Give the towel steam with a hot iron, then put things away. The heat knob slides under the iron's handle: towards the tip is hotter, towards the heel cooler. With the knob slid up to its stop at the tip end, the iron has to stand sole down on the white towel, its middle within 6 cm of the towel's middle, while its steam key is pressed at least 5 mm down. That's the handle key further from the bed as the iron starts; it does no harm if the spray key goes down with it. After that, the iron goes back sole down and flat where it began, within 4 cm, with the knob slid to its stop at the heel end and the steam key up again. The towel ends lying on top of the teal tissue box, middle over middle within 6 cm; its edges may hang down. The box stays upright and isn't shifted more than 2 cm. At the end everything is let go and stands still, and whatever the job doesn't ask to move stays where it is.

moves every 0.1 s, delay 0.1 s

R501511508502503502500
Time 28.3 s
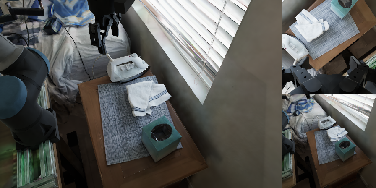C553 R476592367499600501467501406085

R503522516503506504500
R505537527505511506500
R506545533506513507500
R505550537507515508500
R505551537507514509500
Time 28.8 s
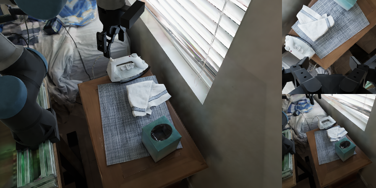C553 R479605377494599509454505411085

R505551536507514509500
R505551536507514509500
R505550537507515509500
R504550537507515509500
R504551537507514509500
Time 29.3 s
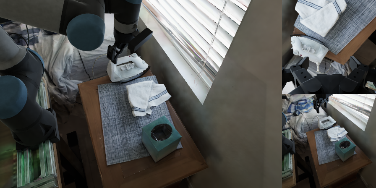C553 R482627394485596523434507425085

R504551536507514508500
R505551536507514509500
R504551536507514509500
R504551536507514509500
R503551536507514509500
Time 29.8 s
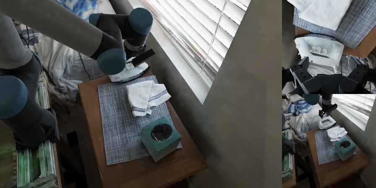C553 R486649410480590538418506443085

R503547534506514508500
R503544532506513508500
R501532523504509506500
R500523515503506505500
R498510506501502502500
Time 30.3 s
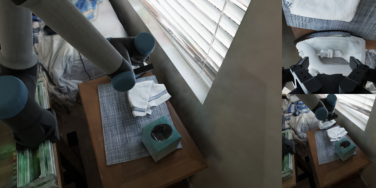C553 R489668424479584550408501460085

R498505502
R497501500
R498501500
R498501500
R498501500
R498501500
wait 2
R498504502500500500460
R496508504500500500460
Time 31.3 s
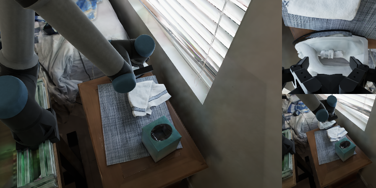C553 R489670425479583551408501461085

R495513507500500500460
R494515508500501501460
R494516509500501501470
R493516509500501500478
R494515508500500500490
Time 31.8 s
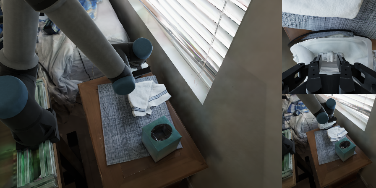C553 R486675428479583551408500462028

R494515508
R496511506
R497507504
R499502502
R500501501
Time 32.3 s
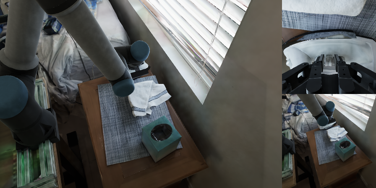C553 R484680431479583551408500462023

hold
hold
R505501502
R509502503
R512503505
R511504505
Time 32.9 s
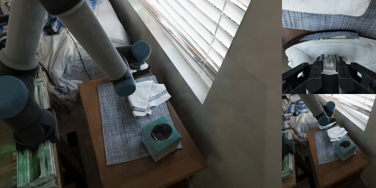C553 R486681432479583551408500462023

R509504504
R506503502
R503501501
hold
hold
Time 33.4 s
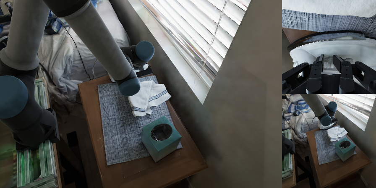C553 R489682433479583551408500462023

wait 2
R502488493500500500505
R503475487500500500505
R503465485498493498511
R500464488495487496506
R497469495492477493511
R495474500490472491506
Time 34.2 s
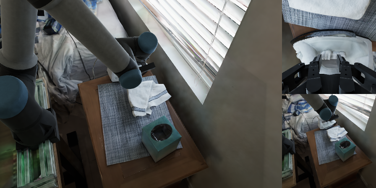C553 R489671428476586545412500452034

R494480505489468491511
R494481506489469491506
R494485507491469490510
R494488508494469489506
R495492508496468489511
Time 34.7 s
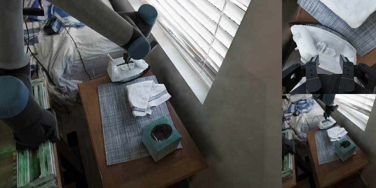C553 R487663430473595517445499417047

R496493508498468489506
R497494508499467489511
R497495508499468488506
R496496509499468488511
R496497510499468488506
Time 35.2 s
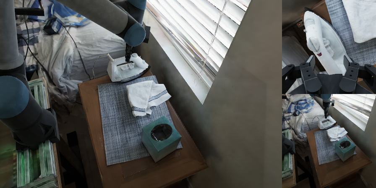C553 R485661434485599502493501400061

R496497510499469490510
R496497509499472490505
R497498506499480493506
R498498504499487495500
R499498501500494498500
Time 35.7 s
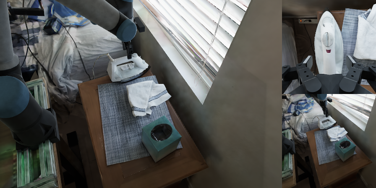C553 R483661438500600497534497406072

hold
hold
hold
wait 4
R501507500500500500492
R501515500500500500492
